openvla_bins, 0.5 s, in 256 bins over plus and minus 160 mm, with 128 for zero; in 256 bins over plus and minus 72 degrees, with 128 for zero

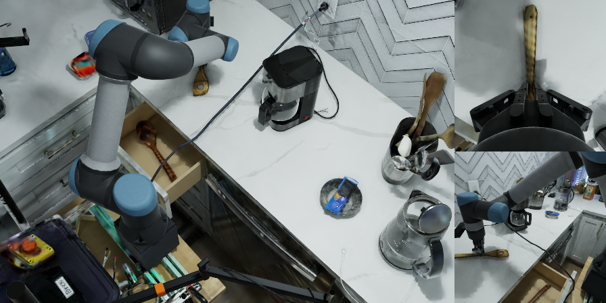R -95 -330 2088, 0 53 85, 100 3 -2, 15. Camera 1645, 0 -52 -85

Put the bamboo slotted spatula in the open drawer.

103 144 99 129 147 160 0
